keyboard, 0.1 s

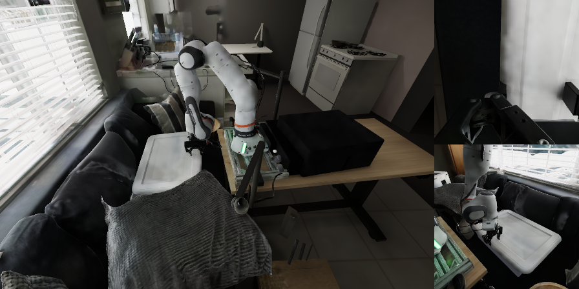R -144 884 1088, 2 100 5, -100 2 -8, 64. Camera 1078, 0 59 81, 100 0 0

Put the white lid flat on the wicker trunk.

> a1 r22 w3 x40
